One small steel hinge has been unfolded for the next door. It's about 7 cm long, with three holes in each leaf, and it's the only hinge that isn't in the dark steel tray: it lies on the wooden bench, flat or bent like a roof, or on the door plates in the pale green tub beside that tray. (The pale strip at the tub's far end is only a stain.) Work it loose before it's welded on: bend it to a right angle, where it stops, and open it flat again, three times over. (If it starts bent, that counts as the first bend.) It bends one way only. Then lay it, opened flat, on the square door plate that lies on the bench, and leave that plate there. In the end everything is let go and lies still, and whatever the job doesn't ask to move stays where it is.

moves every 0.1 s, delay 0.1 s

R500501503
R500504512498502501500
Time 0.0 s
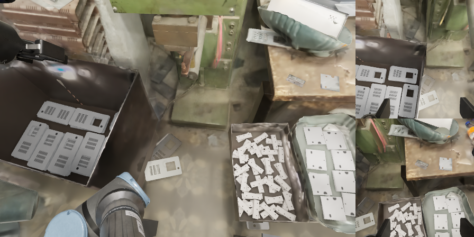C563 R594586310506587550599502486087 L413586337505588548599501489088

R499509525496503502500
R499516542494506503500
R499524559492508504500
R501536575489510505500
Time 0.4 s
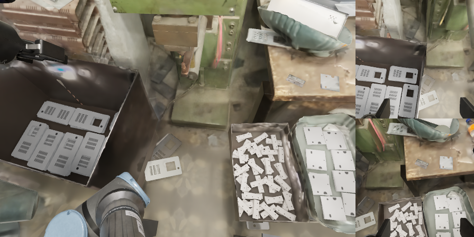C563 R593588315506588547599502483087 L413586337505588548599501489088

R503550589487512506500
R506566599485514506500
R510583605484516507500
R509569582487513505500
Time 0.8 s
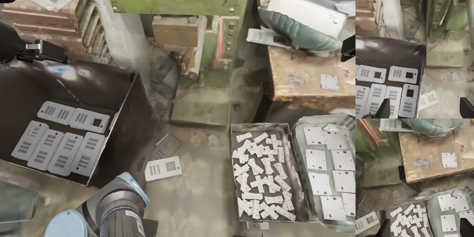C563 R593599335506593537596504474087 L413586337505588548599501489088

R512582582487514506500
R515596581486514506500
R513579563489511505500
R516595565488513505500
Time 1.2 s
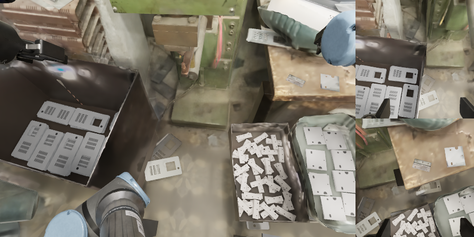C563 R595618355505597525593504462087 L413586337505588548599501489087

R519607563487514505500
R516587548490511504500
R518599547489512504500
R519606542489512504500
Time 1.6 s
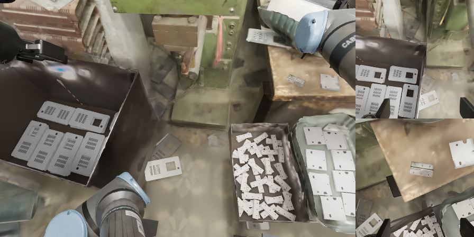C563 R599641370504599514588503453087 L413586337505588548599501489087

R520612538489512504500
R520611532489512504500
R517598525491510504500
R513575517493508503500
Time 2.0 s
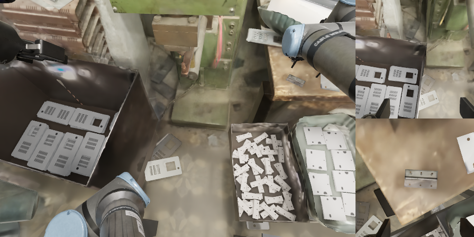C563 R603667379502600505583501444087 L413586337505588548599501489087

R509549510496505502500
R505529506498503501500
R503515503
R502507502
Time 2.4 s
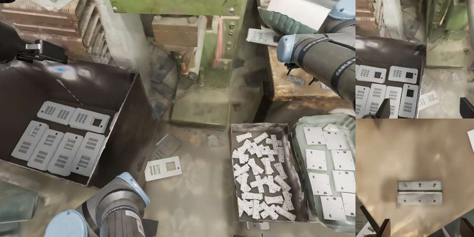C563 R605681382500600500580500440087 L413586337505588548599501489087

R501503502
R501501501
hold
hold
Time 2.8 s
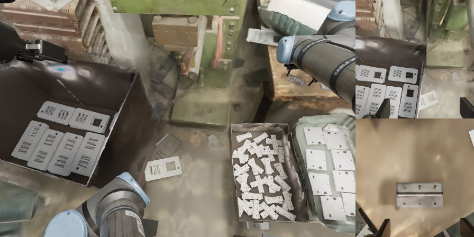C563 R606682382500600500580500439087 L413586337505588548599501489087

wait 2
R500510503
R500528507
R500538508
R500533507
R500524505
R500514503
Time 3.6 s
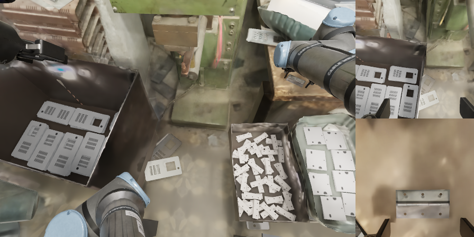C563 R606689384500600500580500439087 L413586337505588548599501489087

R500507501
R500503500
hold
hold
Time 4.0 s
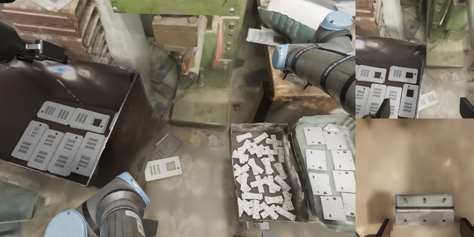C563 R606692385500600500580500439087 L413586337505588548599501489087

hold
hold
R500500499499500500460
R500500499499500500460
R500500499499500500460
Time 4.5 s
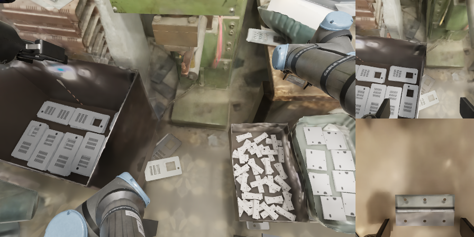C563 R606692384500600500580500439087 L413586337505588548599501489087

hold
R500499501500500500460
R500499499500500500460
R500499499500500500460
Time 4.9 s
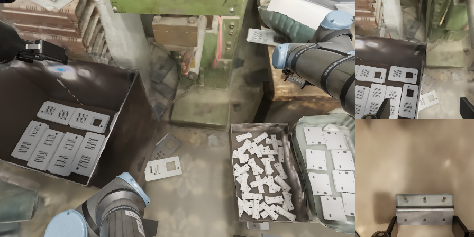C563 R606691385500600500580500439071 L413586337505588548599501489087

R500499499500500500460
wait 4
R500493501
R500487501
R500482501
R500484501
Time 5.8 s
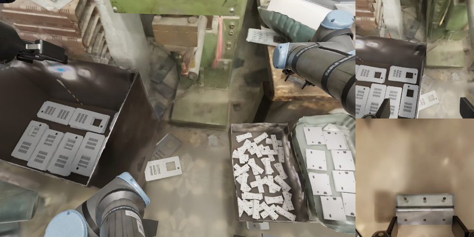C563 R606690384500600499580500439071 L413586337505588548599501489087

R500487502
R500492502
R500496502
R500497502
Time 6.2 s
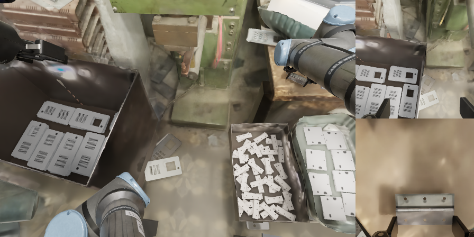C563 R606687384500600499580500439071 L413586337505588548599501489087

R500498501
hold
R501500498500498500490
R504500489498493500490
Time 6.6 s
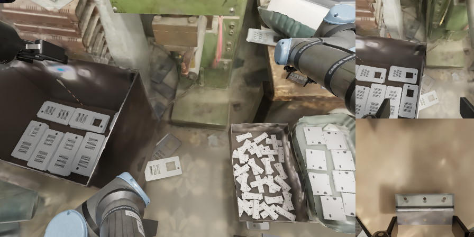C563 R606686384500600500580500439071 L413586337505588548599501489087

R508501476497486500490
R513503461494477501490
R517504447493470501490
R519504438491464502490
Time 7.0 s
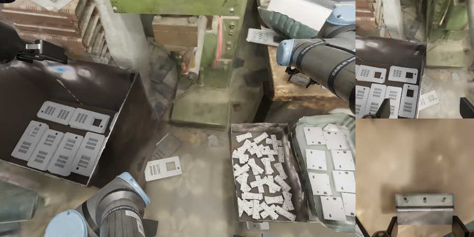C563 R608686380500600498585499448071 L413586337505588548599501489087

R519504433491462503490
R517504434491463504490
R514504440492467504490
R511503452494474504490
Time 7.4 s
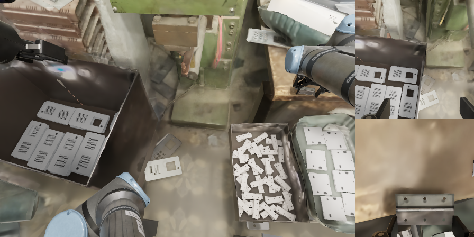C563 R612687365500600491597498476071 L413586337505588548599501489087

R507503467496483503490
R504502480497490502490
R502502489498495501490
R501502494
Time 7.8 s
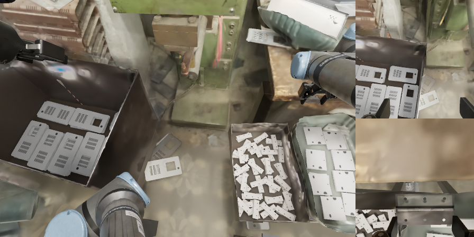C563 R615687357499599487600500493071 L413586337505588548599501489087

R500502496
R500502497
R500502498
hold
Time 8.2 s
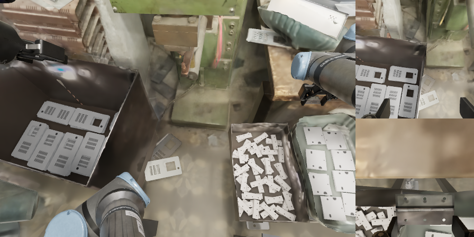C563 R615687356499599486600500494071 L413586337505588548599501489087

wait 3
R500504502497500500490
R501509504494501501490
R501513507488501501490
R501515509484500502490
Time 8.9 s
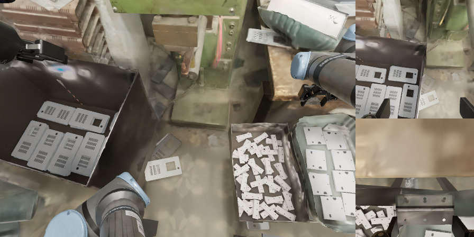C563 R615688356499599483600500494071 L413586337505588548599501489087

R501515509482500502490
R500514509480500502490
R500512509480500502490
R500511508481500502490
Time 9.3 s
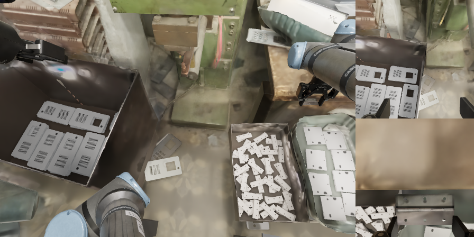C563 R615692357498595469600500494071 L413586337505588548599501489087

R499507507485500501490
R499504505489500501490
R499498504497500500490
R499493504505500499490
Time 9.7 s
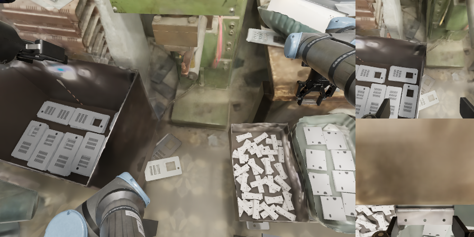C563 R615694359497590457600500493071 L413586337505588548599501489087

R500490504514500499490
R500488505522500498490
R500488505527500498490
R500491505531500498490
